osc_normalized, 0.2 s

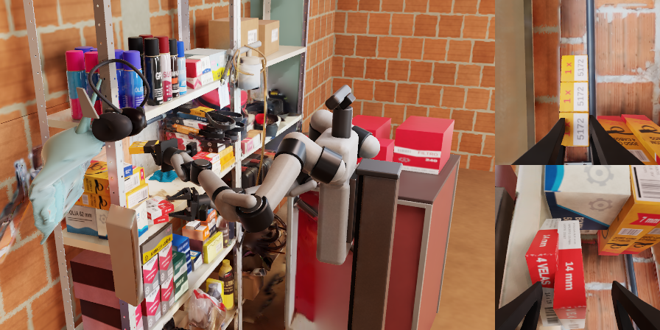R 585 100 42, 74 67 1, -1 0 100, 59. L 621 135 258, 91 -42 -1, -1 0 -100, 19. Base. Camera -294 1605 825, 35 -87 -34, -93 -37 0

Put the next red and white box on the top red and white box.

[-0.036, 0.008, 0.018, 0.013, -0.001, 0.010, -0.32, 0.000, 0.000, 0.000, 0.000, 0.000, 0.000, 0.83, 0.000, 0.000, 0.001]
